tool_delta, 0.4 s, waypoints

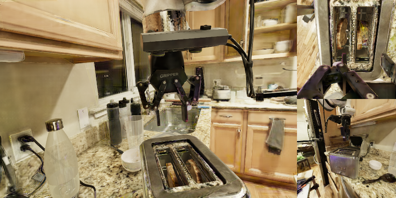R 46 112 326, 5 100 1, -99 5 -12, 60. Camera 402, -1 18 98, 100 6 0

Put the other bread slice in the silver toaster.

R503496498501500500500
